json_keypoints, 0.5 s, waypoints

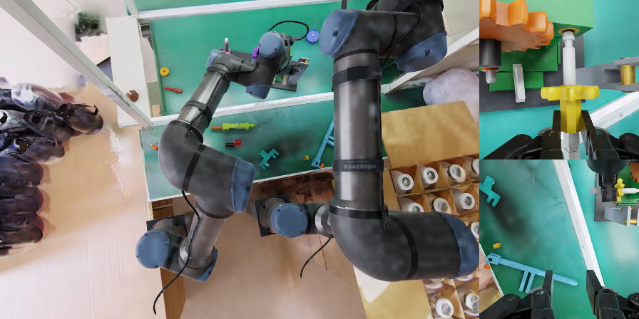R 458 -446 379, 0 1 -100, 95 -31 0, 33. L 588 -375 121, 12 -44 -89, -30 -87 39, 20. Camera 140 -14 994, 13 -11 -99, -18 -98 8
{"right": {"points": [458.2, -447.3, 498.8, 432.7, -437.7, 379.0, 483.5, -454.1, 378.7]}, "left": {"points": [573.6, -321.8, 228.0, 581.7, -392.3, 129.2, 593.8, -357.4, 113.5]}}

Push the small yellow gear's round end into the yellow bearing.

{"right": {"points": [457.9, -447.2, 499.0, 432.7, -437.6, 379.1, 483.5, -454.1, 379.0]}, "left": {"points": [578.3, -323.8, 228.0, 589.5, -385.5, 125.2, 595.6, -367.9, 117.3]}}
